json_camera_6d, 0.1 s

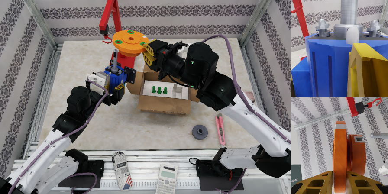R 2 -144 617, -77 -53 37, -14 70 71, 14. L -136 -62 814, 47 -66 59, 88 41 -25, 86. Camera 956, -2 -49 -87
{"right": {"position": [0.002, -0.144, 0.617], "rotation": [0.628, -0.489, 0.605, -0.139, 0.695, 0.705], "gripper": 0.014}, "left": {"position": [-0.136, -0.062, 0.814], "rotation": [0.077, -0.634, -0.769, 0.880, 0.406, -0.247], "gripper": 0.086}}

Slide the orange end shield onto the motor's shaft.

{"right": {"position": [-0.003, -0.148, 0.622], "rotation": [0.627, -0.491, 0.604, -0.134, 0.697, 0.705], "gripper": 0.000}, "left": {"position": [-0.136, -0.065, 0.810], "rotation": [0.069, -0.621, -0.781, 0.879, 0.408, -0.247], "gripper": 0.046}}
